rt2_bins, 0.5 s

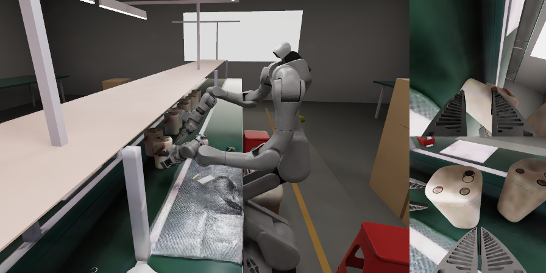R 561 -187 91, 56 28 -78, 45 -90 0, 4. L 586 17 73, 62 -61 -50, 57 -9 82, 59. Camera 189 1217 665, 13 -93 -34, -99 -14 0

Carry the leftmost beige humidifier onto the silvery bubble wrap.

0 129 128 124 128 132 131 255 132 122 124 122 135 132 140
